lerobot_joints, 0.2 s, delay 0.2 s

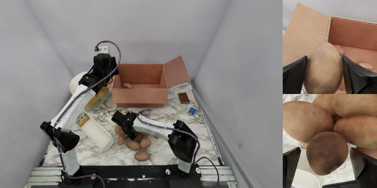R joints 57 105 79 -50 20 102, 242 22 94, 40 2 -92, -68 -66 -31, 88. L joints -30 114 128 -34 -32 -16, 519 108 383, 96 8 -27, 10 -99 8, 60. Camera -59 -59 851, 62 -3 -78, -5 -100 0
{"right_j1.pos": 57.4, "right_j2.pos": 105.4, "right_j3.pos": 79.5, "right_j4.pos": -49.6, "right_j5.pos": 19.7, "right_j6.pos": 102.3, "right_grip.pos": 96, "left_j1.pos": -29.9, "left_j2.pos": 114.0, "left_j3.pos": 128.4, "left_j4.pos": -33.6, "left_j5.pos": -32.4, "left_j6.pos": -16.1, "left_grip.pos": 65}

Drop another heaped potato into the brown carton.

{"right_j1.pos": 57.6, "right_j2.pos": 106.8, "right_j3.pos": 79.4, "right_j4.pos": -48.9, "right_j5.pos": 20.2, "right_j6.pos": 103.4, "right_grip.pos": 21, "left_j1.pos": -31.5, "left_j2.pos": 123.1, "left_j3.pos": 132.1, "left_j4.pos": -23.3, "left_j5.pos": -26.1, "left_j6.pos": -9.0, "left_grip.pos": 20}
